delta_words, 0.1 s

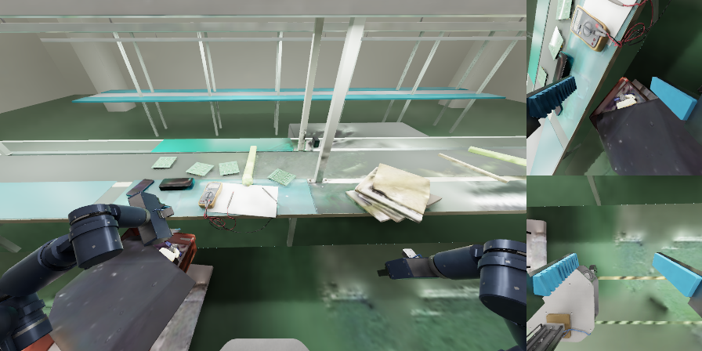R 424 575 237, -1 95 31, 100 1 2, 92. L -352 524 412, 5 80 60, 50 50 -71, 92. Base. Camera 675, 0 61 80, 100 0 0

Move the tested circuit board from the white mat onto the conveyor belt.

R right 0 tipaway 0 L right 13 up 8 away 23 tipaway 5 cw 12 tipleft 6 B500500500
